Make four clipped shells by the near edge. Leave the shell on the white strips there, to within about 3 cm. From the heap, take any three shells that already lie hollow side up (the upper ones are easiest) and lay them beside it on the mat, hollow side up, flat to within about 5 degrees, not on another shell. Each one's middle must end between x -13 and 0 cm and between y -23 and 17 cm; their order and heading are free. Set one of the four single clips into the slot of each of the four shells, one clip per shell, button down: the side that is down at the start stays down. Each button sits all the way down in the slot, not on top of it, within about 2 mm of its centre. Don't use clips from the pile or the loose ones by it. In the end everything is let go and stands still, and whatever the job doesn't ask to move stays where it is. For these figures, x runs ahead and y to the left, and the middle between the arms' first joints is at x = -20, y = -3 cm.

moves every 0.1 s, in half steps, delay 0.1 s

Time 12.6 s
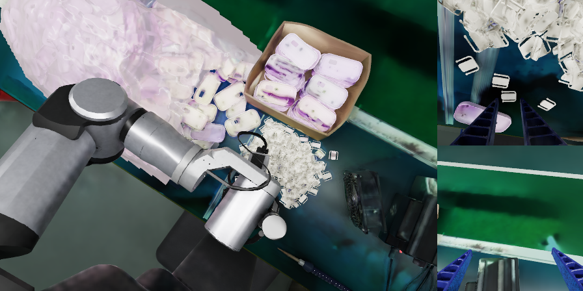C579 R591628218530557576593498464104e546602108 L482685212497599488597500476031e430605256

L499510498
L499508498500500500481
L499502498500500500481
L499500498500500500490
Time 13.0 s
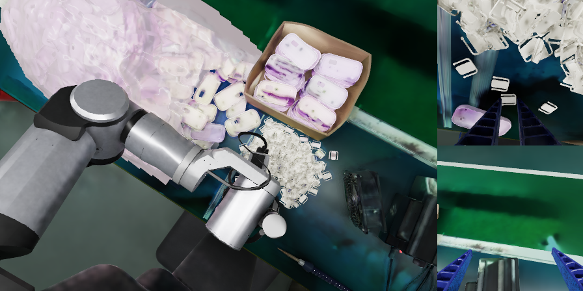C579 R591628218530557576593498464104e546602108 L482687212497599488597500477021e430605255

L499500498500500500494
L499500498500500500494
L499500498500500500494
L497500499500500500504
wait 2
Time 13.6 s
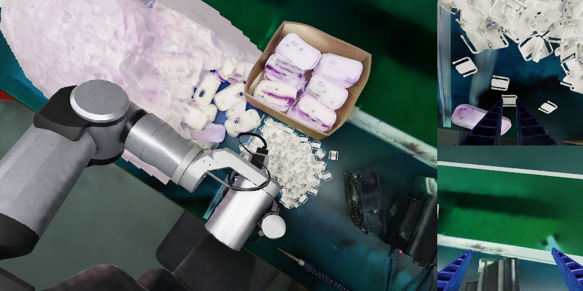C579 R591628218530557576593498464104e546602108 L482687212497599488597500477019e430605256

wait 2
L501490502500514500500
L501480502502530499500
L492470491503534498500
L481466474503534498500
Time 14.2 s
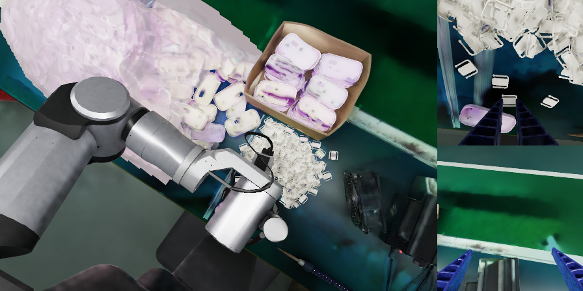C579 R591628218530557576593498464104e546602108 L481683211496599489592500461019e432603256

L471478462502532499500
L471490459502526499500
L472496463502522499500
L482496476499514498500
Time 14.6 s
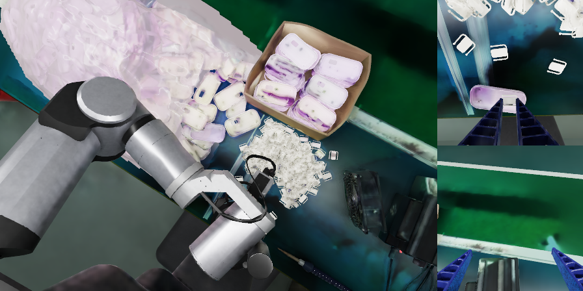C579 R591628218530557576593498464104e546602108 L475681204495599491584500445019e433603256

L486500483500514500500
L488506481502518499500
L488506481502518499500
L490504488500514500500
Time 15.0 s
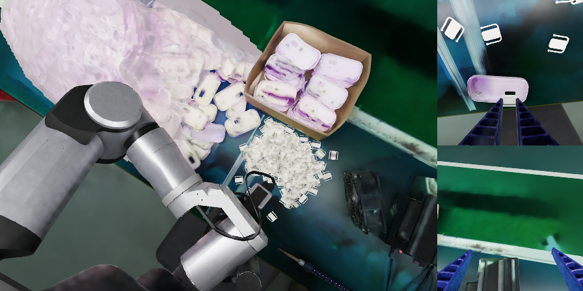C579 R591628218530557576593498464104e546602108 L472681200494600492576500435019e435604255

L495502492500510500500
L500504496
L502508499
L502510499
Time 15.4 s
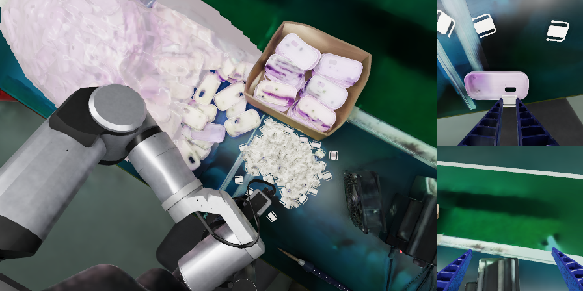C579 R591628218530557576593498464104e546602108 L471683199494600493573500432019e435604254

L500510500e507496500
L499508498e507496500
L501504502
hold
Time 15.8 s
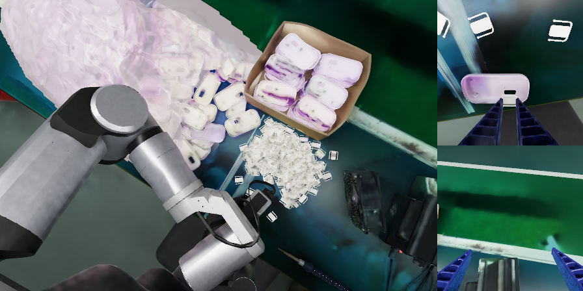C579 R591628218530557576593498464104e546602108 L470684198494600493573500432019e436604254

hold
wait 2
L504504500
L504508500
L504510500
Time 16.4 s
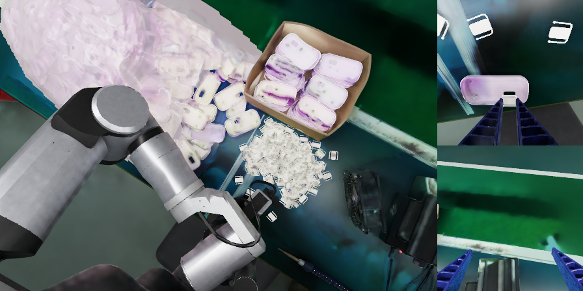C579 R591628218530557576593498464104e546602108 L471685198494600493573500432019e436604254

L502506499
L501506497
L499510498
L499508498
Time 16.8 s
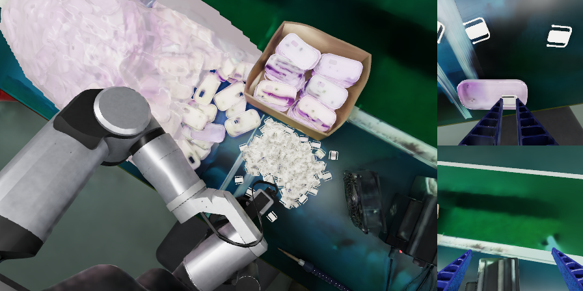C579 R591628218530557576593498464104e546602108 L472686198494600493573500432019e436604253

L497504499
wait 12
L499498498
L499494498
L497494499
L497498499
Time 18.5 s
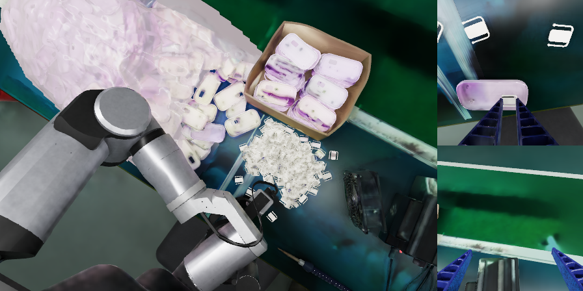C579 R591628218530557576593498464104e546602108 L471686198494600493573500432019e436605253

L498504501
L498508501
L498506501
hold
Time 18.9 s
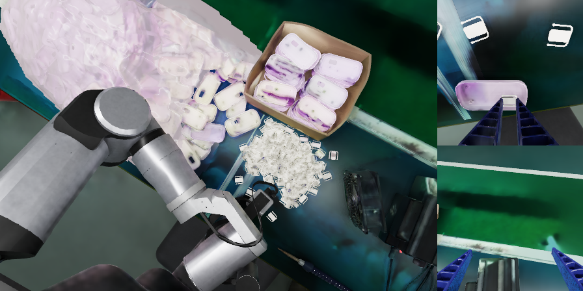C579 R591628218530557576593498464104e546602108 L472687198494600493573499432019e436605253

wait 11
L498498501
L498494501
L498494501
L497496502
L499502503
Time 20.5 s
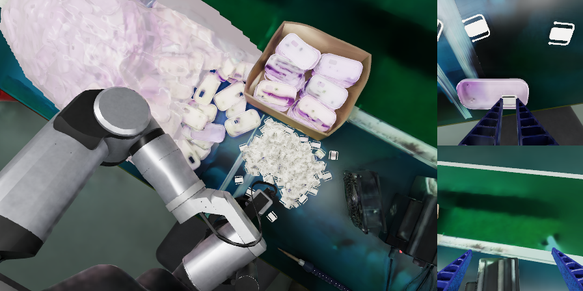C579 R591628218530557576593498464104e546602108 L471686198494600493573500432019e436605253

L501506502
L501504502
hold
hold
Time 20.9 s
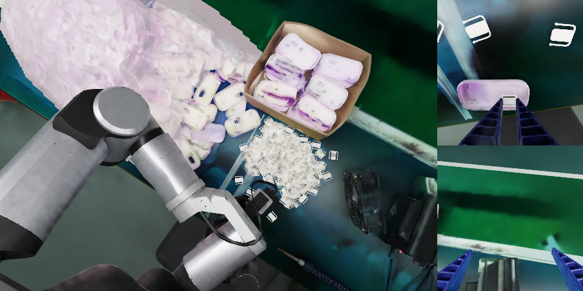C579 R591628218530557576593498464104e546602108 L471687198494600493573500432019e436605254

hold
L500498500
L500494500
L501494502
L503498501
L503502501
L503506501
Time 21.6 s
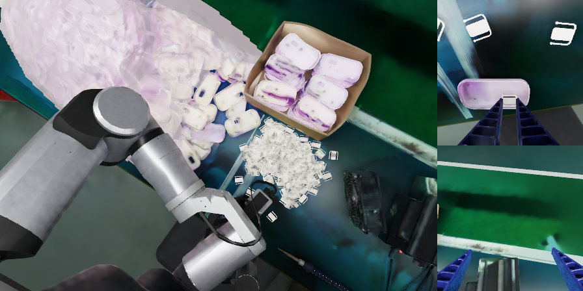C579 R591628218530557576593498464104e546602108 L471686198494600493573500432019e436605254

L503504501
L503502501
hold
L503502501
L503502501
L503502501
hold
L503502501
L503502501
L503502501
hold
L503502501
L503502501
L503498501
L503494501
L504494500
L507496500
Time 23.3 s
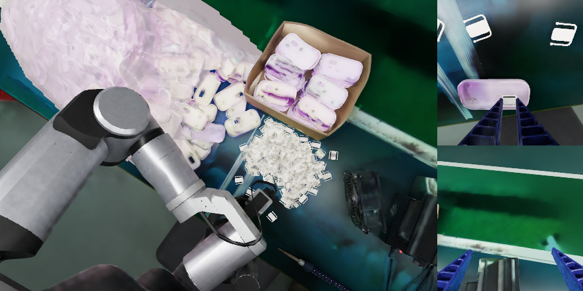C579 R591628218530557576593498464104e546602108 L471686198493600493573500432019e436605253

L506502501
L503506501
L503504501
L503502501
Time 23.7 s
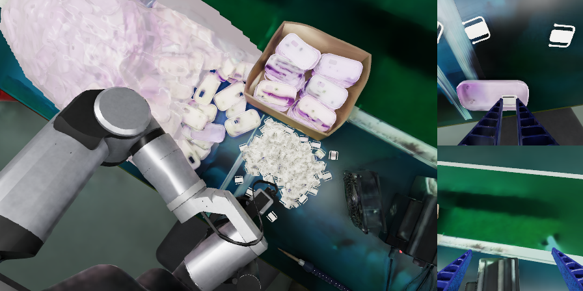C579 R591628218530557576593498464104e546602108 L471687198493600493573500432019e436605253

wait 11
L503502501502500499514
L503502501502500499507
L503500501
L503496501
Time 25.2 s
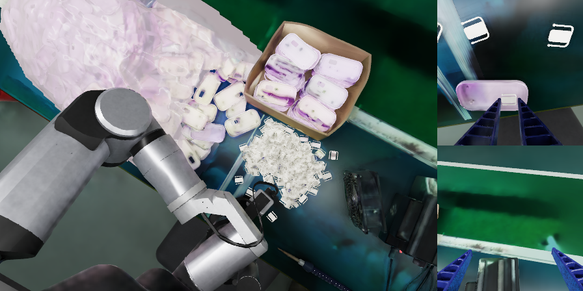C579 R591628218530557576593498464104e546602108 L472687198494600493573500431024e437605253

L503486501
L504476502
L508460531504510500535
L509450558513518501535
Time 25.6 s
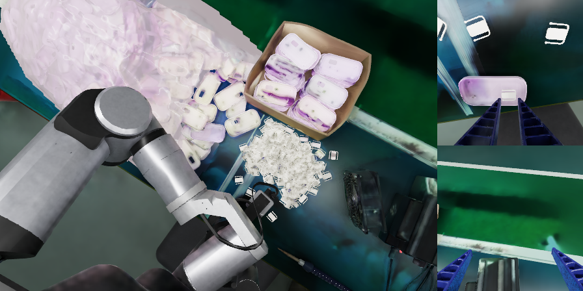C579 R591628218530557576593498464104e546602108 L471682200493600495571501429039e438602255

L514460570513516501520
L514476570510514501500
L510484575510510501500
L509488573510510501500
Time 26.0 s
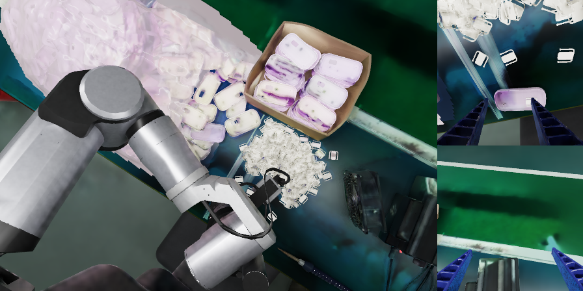C579 R591628218530557576593498464104e546602108 L473677213492600503563508423058e439596260

L509490573510512501500
L509492570508512502500e501462523
L507494571509512504500e501462521
L505498575511512502500
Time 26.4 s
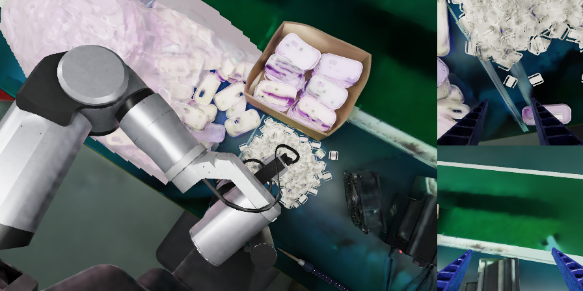C579 R591628218530557576593498464104e546602108 L475675230491599511554515417058e438589265

L506498572509510504500
L507500574509512504500
L507502571509512504500
L503504564509510504500
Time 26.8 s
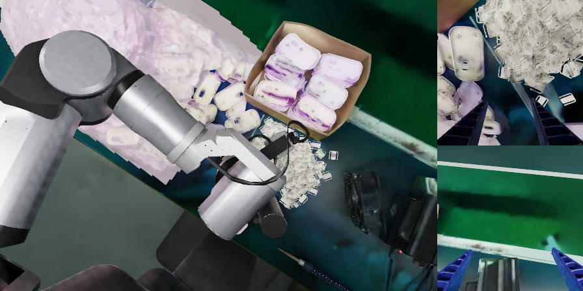C579 R591628218530557576593498464104e546602108 L476676244489598519545521413058e437584267

L504500543507506503500
L501504535506504501500
L503508534506506501500
L502508532504504502500
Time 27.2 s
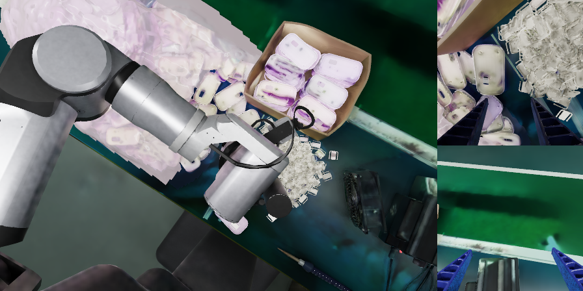C579 R591628218530557576593498464104e546602108 L476677253489597523541526412058e436583268

L503504527504504502500
L501502521
L501502516503502501500
L502502515
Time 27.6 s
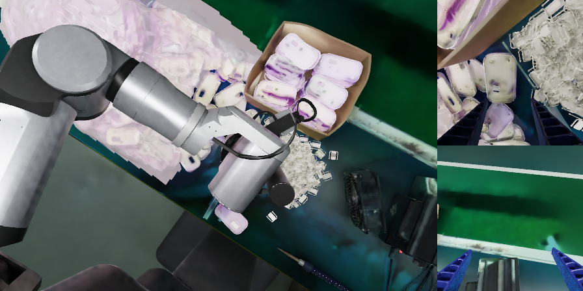C579 R591628218530557576593498464104e546602108 L476678256488596525539528412058e436582268

L501502513503502501500
L501500513
L502500511503504501500
L503502512
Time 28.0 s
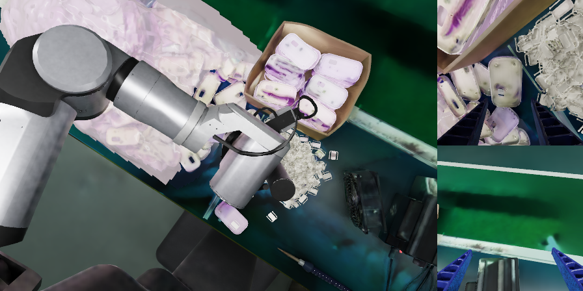C579 R591628218530557576593498464104e546602108 L476679259488596527537530412058e436582268

L501500509
L502498503
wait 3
L499514506501502497500
L499530510498502494500
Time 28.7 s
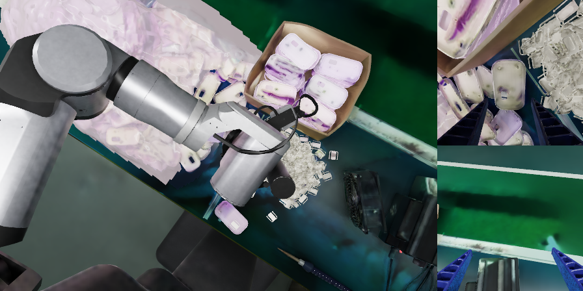C579 R591628218530557576593498464104e546602108 L477679260489595528536530412058e436582268

L491532508
L493524507
L497512502500500500481
L496504498500500500481
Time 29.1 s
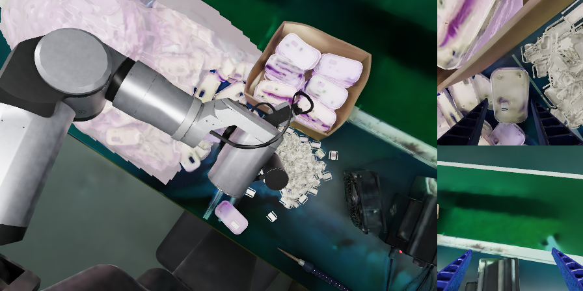C579 R591628218530557576593498464104e546602108 L476684262491596527536529411054e435584268

L498502497498500501490
L498502497498500501494
L499502498500500500494
L499502498500500500494
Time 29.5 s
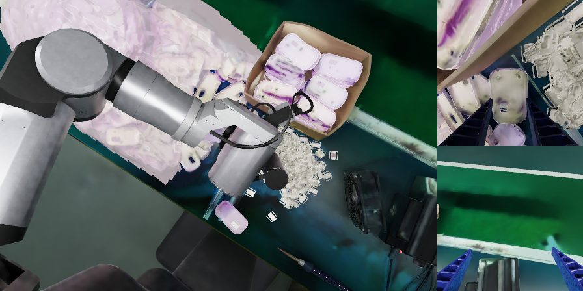C579 R591628218530557576593498464104e546602108 L476684262491596527536529411046e434584268

L499500498500500500504
L499498498
L500488493
L501478490
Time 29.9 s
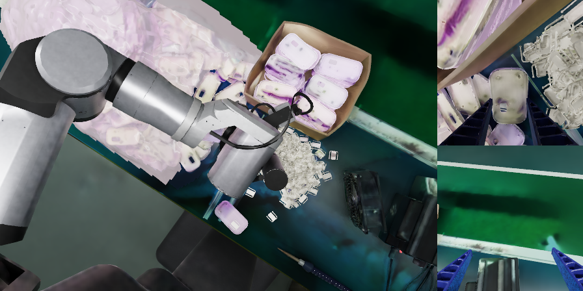C579 R591628218530557576593498464104e546602108 L476684262491596527536529411046e434584268

L496460483
L492448477
L499468484
L504488495
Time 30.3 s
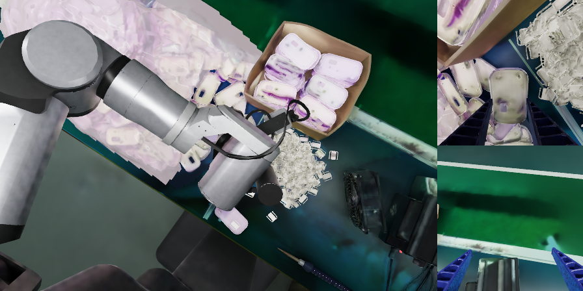C579 R591628218530557576593498464104e546602108 L474677258491596527536529411046e434581269

L504496502
L504496502
L504496502
L504496502
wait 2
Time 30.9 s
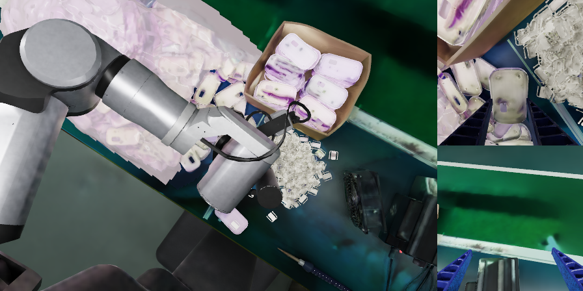C579 R591628218530557576593498464104e546602108 L475677258491596527536528411046e433581269

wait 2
L495500492497484495500
L488498481491470489500
L478502462488468489500
L472504452490466488500
L469508444489468490500
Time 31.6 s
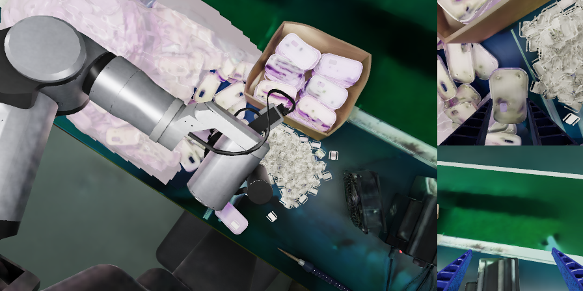C579 R591628218530557576593498464104e546602108 L471676252494598519559519422046e427582270

L466508443489468490500
L468508442489466490500e450530492
L465510442487466491500e448534488
L479508464492482495500
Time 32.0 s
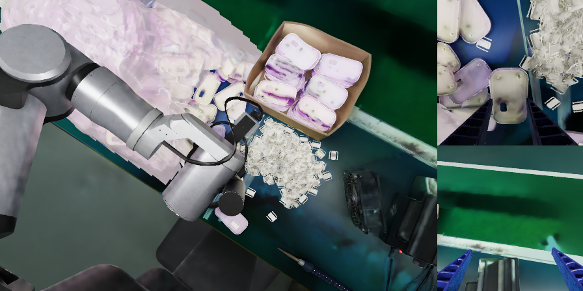C579 R591628218530557576593498464104e546602108 L465677242496599512576511436046e419586269

L482510469493484497500
L481512467492478495500
L477514465491480496500
L487516475492478495500
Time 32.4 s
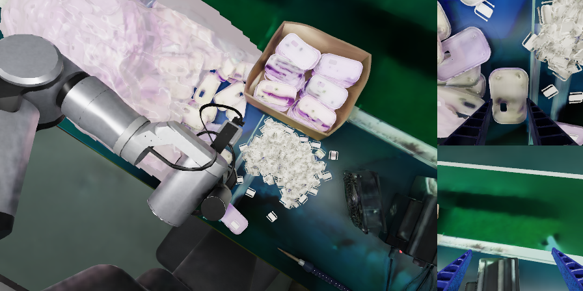C579 R591628218530557576593498464104e546602108 L461680235498600506585505448046e413589268

L491516482492478495500
L491516487493482497500
L494512490494486499500
L495512496497492499500
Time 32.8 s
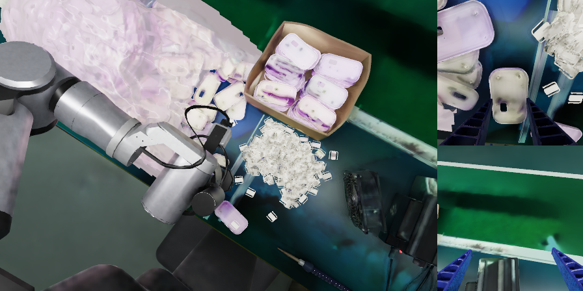C579 R591628218530557576593498464104e546602108 L459683231500600501592500461046e409591266

L497512499
L497512499
L498512497
L497512495
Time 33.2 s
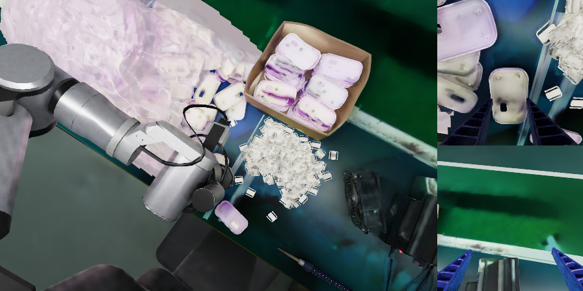C579 R591628218530557576593498464104e546602108 L459684232500600501593500463046e408592266

L497512495
L498508497
L498504497
L498502497
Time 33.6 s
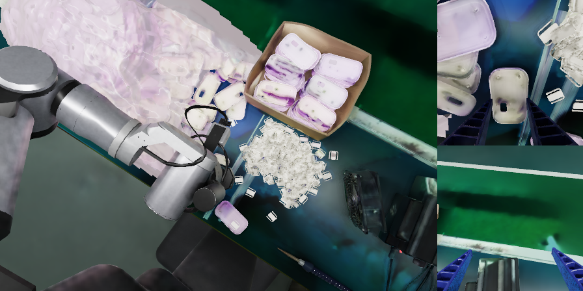C579 R591628218530557576593498464104e546602108 L459686232500600501593500463046e408593266

L498502497
L498502497
L498502497
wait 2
L499502498500500500514
L499502498500500500512
L500500500500500500507
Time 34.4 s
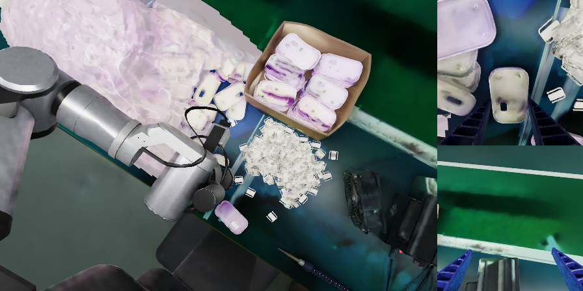C579 R591628218530557576593498464104e546602108 L459686231500600500593500462057e408593265

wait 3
L501498502
L501496502
L500486500
L501476502
L526472488500504500474
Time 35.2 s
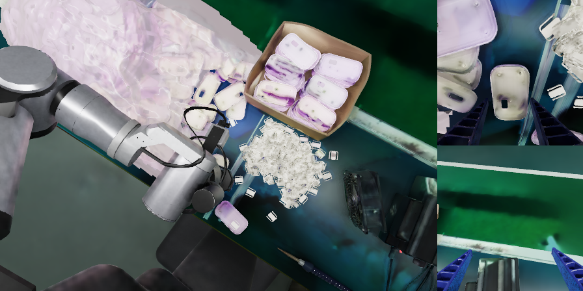C579 R591628218530557576593498464104e546602108 L459684231500600500593500463057e410593266

L549472476500506500474
L563482469501504497486
L562494470502504499500
L555498472
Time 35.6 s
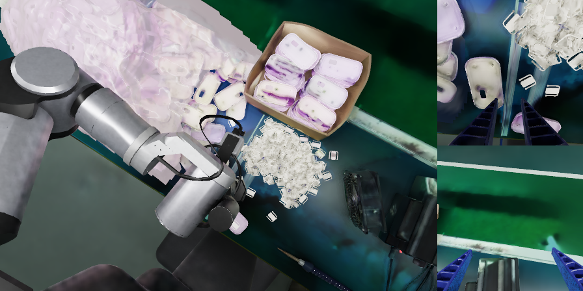C579 R591628218530557576593498464104e546602108 L468680225500600500592500460032e417595265

L545496481e538524481
L534500486500502500500e526522481
L528506484
L521508489
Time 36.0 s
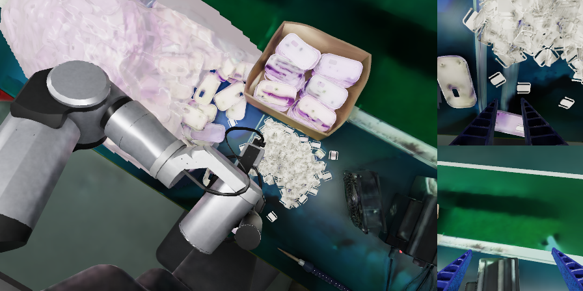C579 R591628218530557576593498464104e546602108 L477681221500600500591500458032e426599261

L519504493502502499500
L517502496
L512502497
L504506500
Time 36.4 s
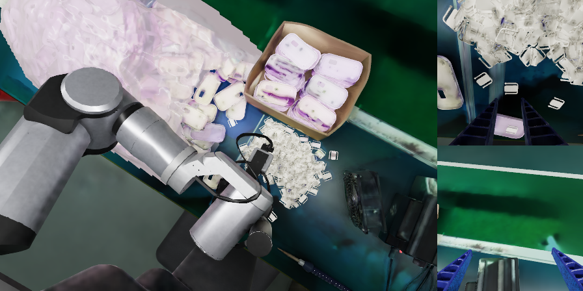C579 R591628218530557576593498464104e546602108 L481682218500600500590500457032e430601259

L501510502
L499512503
L498512501
L499510498
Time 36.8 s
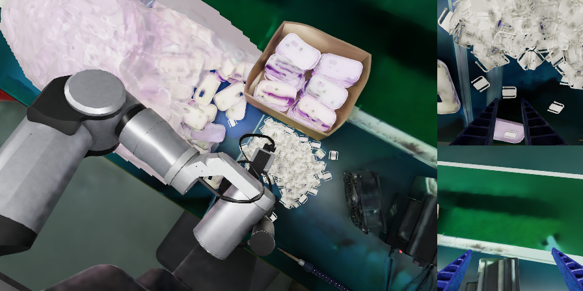C579 R591628218530557576593498464104e546602108 L481683219501600500590500457032e430601258

L499504498
hold
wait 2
L500506500
L500510500
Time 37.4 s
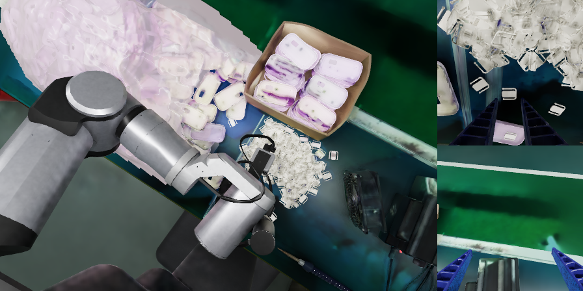C579 R591628218530557576593498464104e546602108 L481684219500600500590500457032e430602258

L500510500
L500508500500502500500
L500508500
L500508500
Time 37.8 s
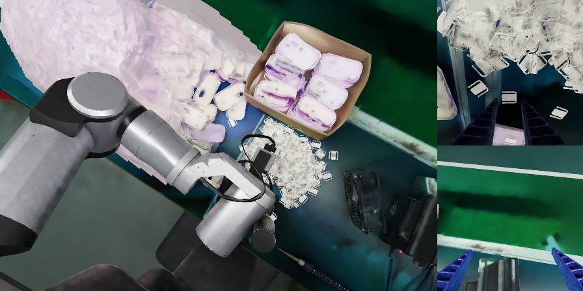C579 R591628218530557576593498464104e546602108 L481686219500600500590500456032e430602258

L500506500500500500480
L500502500500500500480
L499500498500500500490
L499500498500500500494
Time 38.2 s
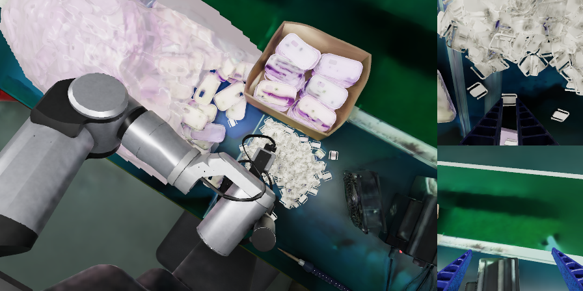C579 R591628218530557576593498464104e546602108 L481687219500600500590500456019e430602258

L500500500500500500494
L500500500500500500494
L500500500500500500504
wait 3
L500490500500516500500
L500480500500532500500
L498478504500536500500
L494482506500536500500
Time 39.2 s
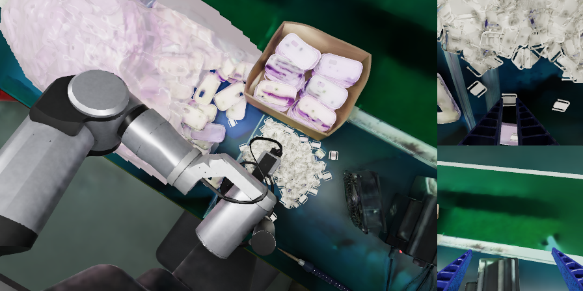C579 R591628218530557576593498464104e546602108 L481684218500600500580500440019e432600259

L488486508500536500500
L484488508502534499500
L478488510502534499500
L476490511500536500500
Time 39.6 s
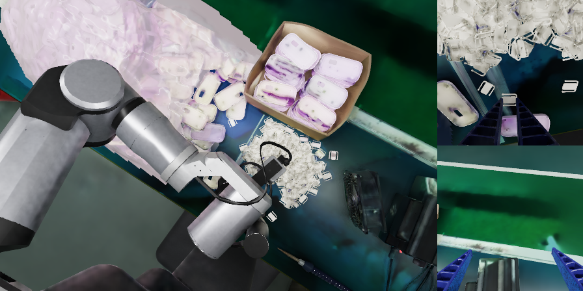C579 R591628218530557576593498464104e546602108 L477682220501600500561500421019e431596262

L473492513500536500500e479490511
L468492513500536500500e474492512
L465496513500534500500
L467498512500536500500
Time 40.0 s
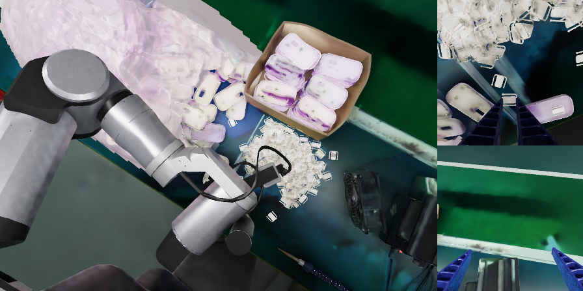C579 R591628218530557576593498464104e546602108 L471680222500600500538500407019e427593265

L468496513500536500500
L469496515502536499500
L466498514502536499500
L467500512500536500500
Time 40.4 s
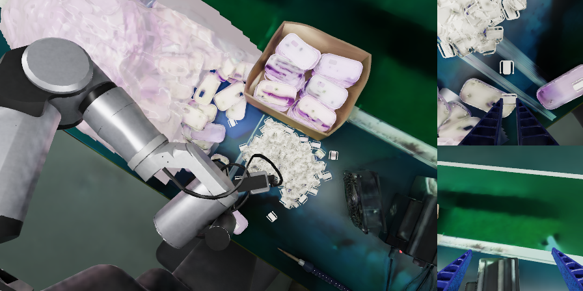C579 R591628218530557576593498464104e546602108 L464680224500600500514500401019e423590267

L470502512500534500500
L474502512500534500500e475492506
L484500508500520500500e482498502
L486502504500518500500
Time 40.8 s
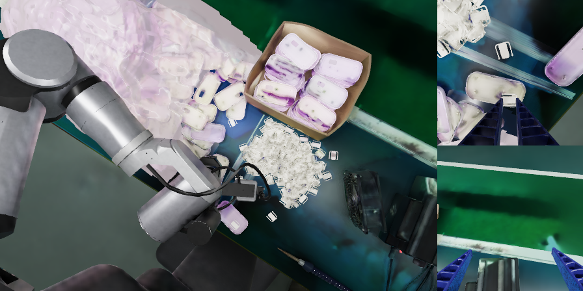C579 R591628218530557576593498464104e546602108 L458681226500600500489500401019e419587269

L487502506502528499500
L490502506500520500500
L494502506500522500500
L494502506502532499500
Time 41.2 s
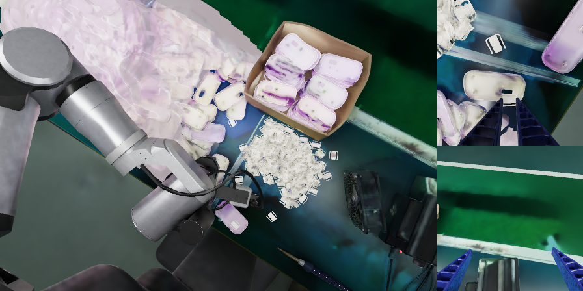C579 R591628218530557576593498464104e546602108 L456681227500600499470499404019e417586270

L496506505502520499500
L499508503
L502510503
L501512502
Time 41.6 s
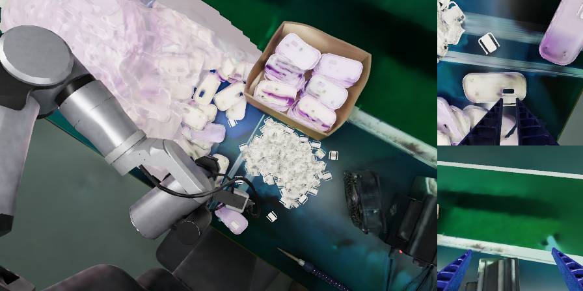C579 R591628218530557576593498464104e546602108 L456683228501600500462500407019e418585270

L498510501
L500504500
hold
hold
